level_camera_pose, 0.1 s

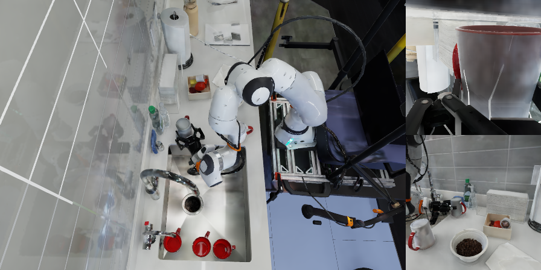R -94 1188 646, -47 2 88, -88 2 -47, 81. Camera 1262, 0 89 45, 100 0 0
R476797411453502588412502453081

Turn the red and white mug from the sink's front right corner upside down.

R477798411456501590410500456041
